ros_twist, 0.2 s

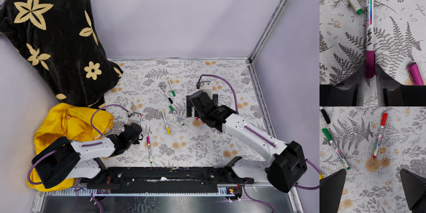R 281 -166 169, 75 -3 -66, 2 -100 6, 83. L 212 153 19, 70 -17 -69, -23 -97 0, 13. Camera -170 11 972, 50 2 -87, 0 -100 -2

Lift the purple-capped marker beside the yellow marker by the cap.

right_twist: {linear: {x: 0.000, y: 0.000, z: 0.000}, angular: {x: 0.00, y: 0.00, z: 0.00}}
right_gripper: {position: 0.083}
left_twist: {linear: {x: 0.007, y: -0.006, z: 0.091}, angular: {x: -0.03, y: -0.02, z: 0.00}}
left_gripper: {position: 0.000}
